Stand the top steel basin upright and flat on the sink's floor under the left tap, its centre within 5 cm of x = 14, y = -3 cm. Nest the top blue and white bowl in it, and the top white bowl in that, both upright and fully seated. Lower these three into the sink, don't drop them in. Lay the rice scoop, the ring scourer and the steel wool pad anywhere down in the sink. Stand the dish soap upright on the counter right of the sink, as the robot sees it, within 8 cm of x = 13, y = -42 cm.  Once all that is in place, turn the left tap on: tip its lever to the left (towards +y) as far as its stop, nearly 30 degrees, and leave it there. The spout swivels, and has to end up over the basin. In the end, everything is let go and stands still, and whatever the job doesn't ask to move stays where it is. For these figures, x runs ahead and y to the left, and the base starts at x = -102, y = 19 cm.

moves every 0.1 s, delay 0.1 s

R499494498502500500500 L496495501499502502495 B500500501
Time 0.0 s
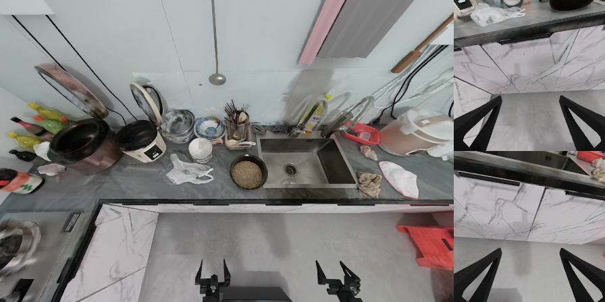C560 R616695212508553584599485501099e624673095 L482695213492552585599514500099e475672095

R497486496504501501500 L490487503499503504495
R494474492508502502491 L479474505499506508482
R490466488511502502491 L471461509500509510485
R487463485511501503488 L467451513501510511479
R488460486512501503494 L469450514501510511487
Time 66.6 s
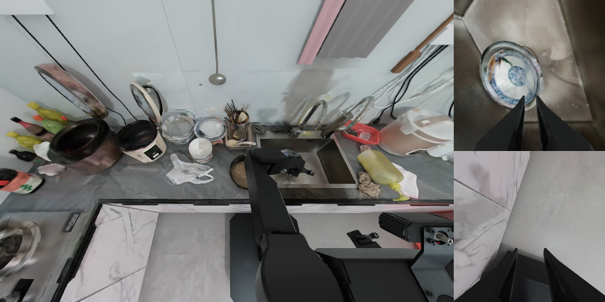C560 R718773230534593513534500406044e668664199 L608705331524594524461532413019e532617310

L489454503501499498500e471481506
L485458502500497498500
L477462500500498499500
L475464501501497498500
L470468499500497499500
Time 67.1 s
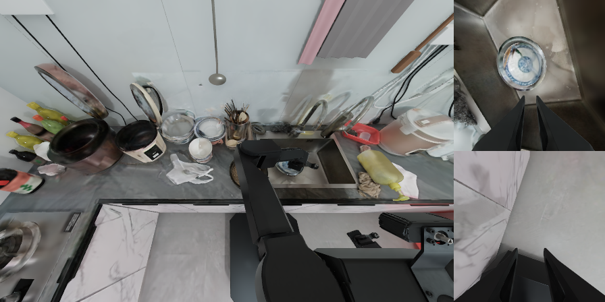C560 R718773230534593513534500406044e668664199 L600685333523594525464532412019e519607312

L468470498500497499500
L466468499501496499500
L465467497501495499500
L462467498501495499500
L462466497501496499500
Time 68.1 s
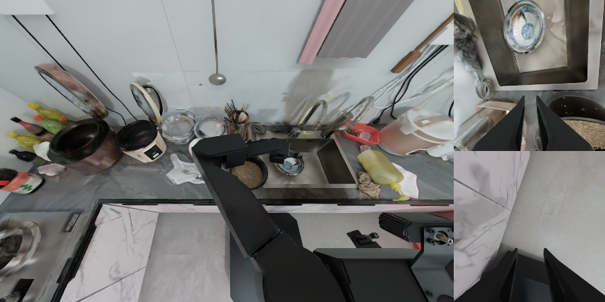C560 R718773230534593513534500406044e668664199 L563660332517594530480533408019e482591303

L470483503501496500505
L468483502500496500505
L468484505501495499500
L468485505501494499500
L467486503501494500500
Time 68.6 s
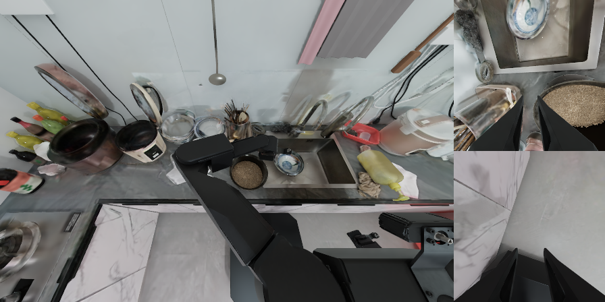C560 R718773230534593513534500406044e668664199 L548654334514594531487533407023e471586295

L468485504502495500500
L466485504501494499500
L466486504501494499500
L465486504501494500500
L464486503501493500505
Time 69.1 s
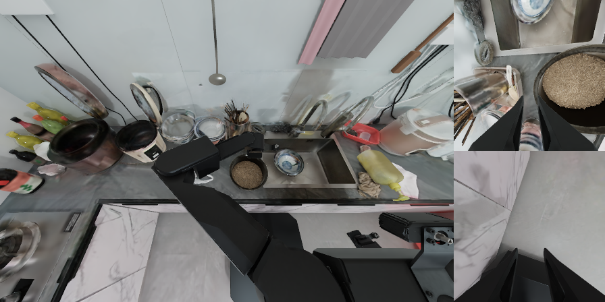C560 R718773230534593513534500406044e668664199 L532649335511594533494534406023e461582285

L463487502501493499505
L464488501501493499500
L462489500502492500500
L463489498502493500500
L465490497501493500500
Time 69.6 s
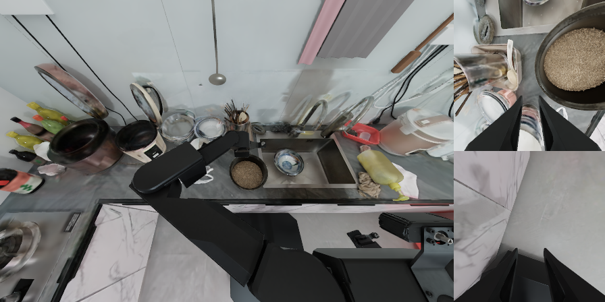C560 R718773230534593513534500406044e668664199 L515645334507594534503534406027e452579274

L465491495501493500500
L465492494502493499500
L465493493502492499500
L464493492502493500500
L465493491502494501500
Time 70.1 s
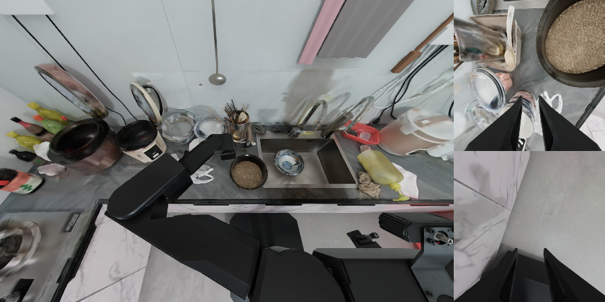C560 R718773230534593513534500406044e668664199 L499643330504594535514534407027e445577260

L464493491502493501500
L464493491502492500500
L463493491502492500500
L462493491502492501500
L463497494502492501500
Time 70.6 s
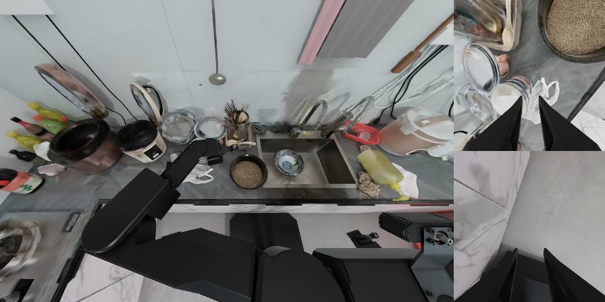C560 R718773230534593513534500406044e668664199 L483642324500593536523535409027e441576248

L468499496502494501500
L472501497501495501500
L478501497501495500500
L485505500501497500500
L489509501
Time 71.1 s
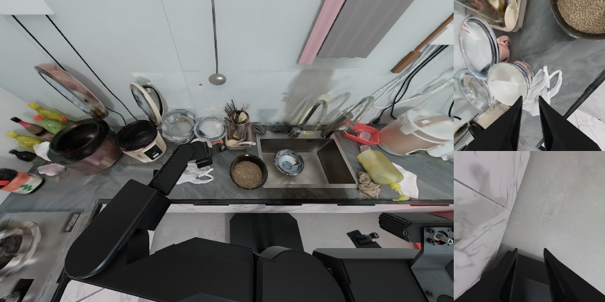C560 R718773230534593513534500406044e668664199 L472642323497593538528537412027e439575240

L491511501
L492513500
L493514499
L494512500
L494512499
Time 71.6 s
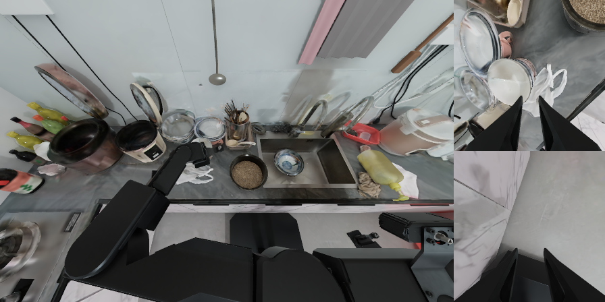C560 R718773230534593513534500406044e668664199 L469645324497592539529539413027e439576240

L495512500
L497510499
L499507499
L501505499
L501505499
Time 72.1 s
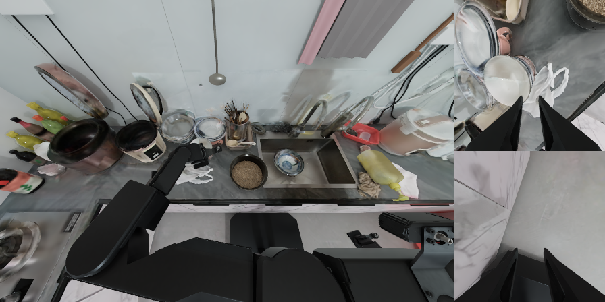C560 R718773230534593513534500406044e668664199 L467647324496592539530538413027e439576240

L501505499
L501505499
L501505500
L501503500
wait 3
L500505503499499500500
L499509505
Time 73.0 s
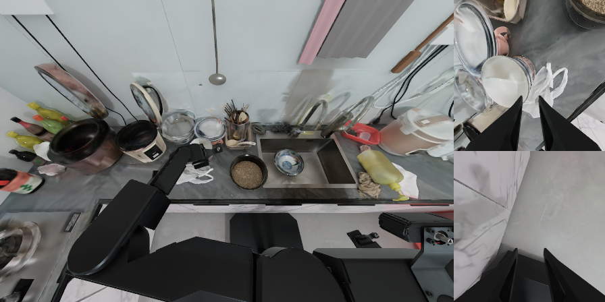C560 R718773230534593513534500406044e668664199 L467648324496592538530538412027e440576241

L499515509
L497519511
L497518509
L498514506
L498507503500499500496
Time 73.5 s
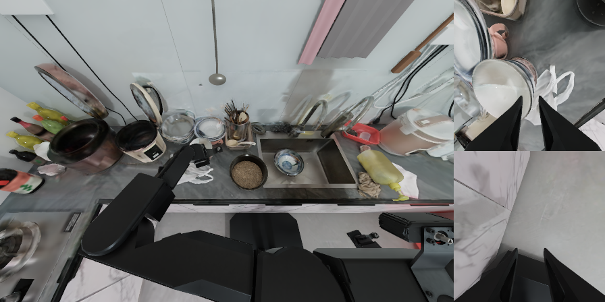C560 R718773230534593513534500406044e668664199 L467655328496593538530537412027e441578247

L499504501
L500501500500500500484
L500501500500500500487
L500500501500500500494
hold
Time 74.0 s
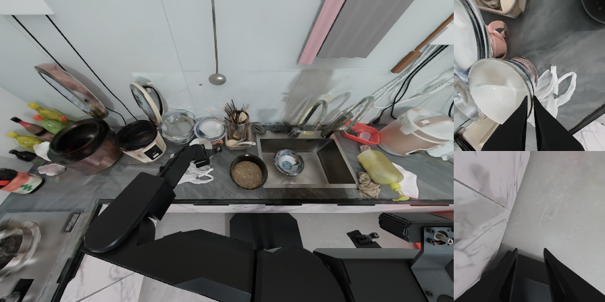C560 R718773230534593513534500406044e668664199 L466656329495593538531537412010e441578248

hold
hold
L500500500500500500491
L500500500500500500490
hold
hold
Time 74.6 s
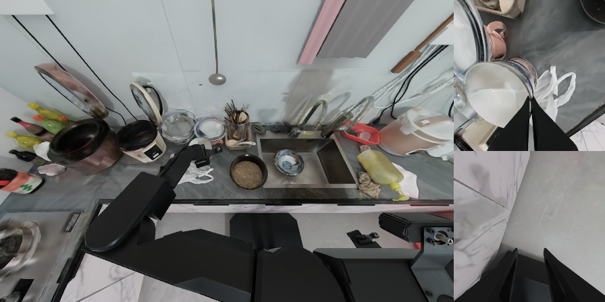C560 R718773230534593513534500406044e668664199 L467657329496593537531537412003e441578248

hold
L500496501
L500493501
L500480501
L500469501
L500455503503500499498
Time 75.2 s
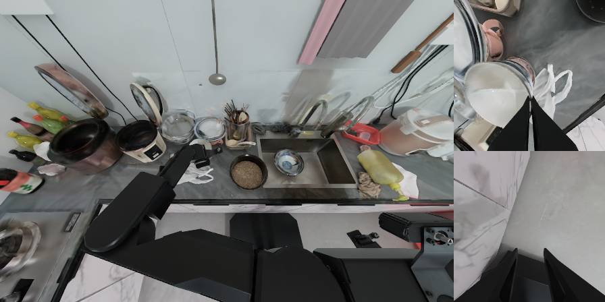C560 R718773230534593513534500406044e668664199 L467655327495594534530534411003e441578247

L499450501504499499498
L497449497505499499498
L497450494504499499498
L498466497504499499498
L499481501505500499498
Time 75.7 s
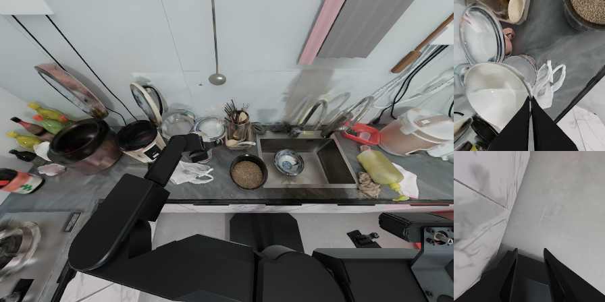C560 R718773230534593513534500406044e668664199 L467638326495594533530533410003e440575243

L499492499
L498493498
L497493499
L497493499
L497493500
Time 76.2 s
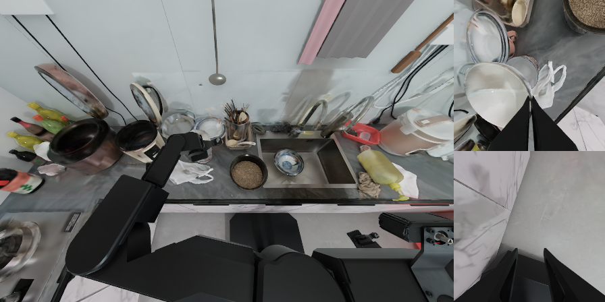C560 R718773230534593513534500406044e668664199 L467635326496593535530535411003e440574242

L499494501
L500497500
hold
hold
hold
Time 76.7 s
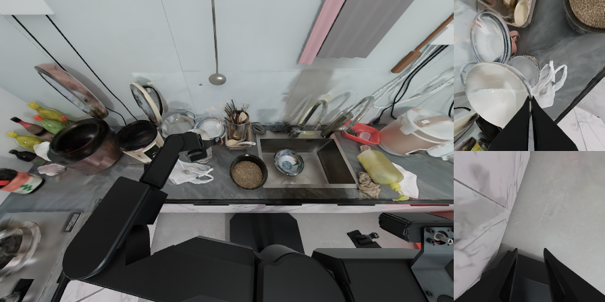C560 R718773230534593513534500406044e668664199 L467634326496593537530536412003e440574241

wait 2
L509501500499502500498
L518501499499504499498
L532503499498508498498
L542504498497511498498
L546506500496512498498
L548507499496512498498
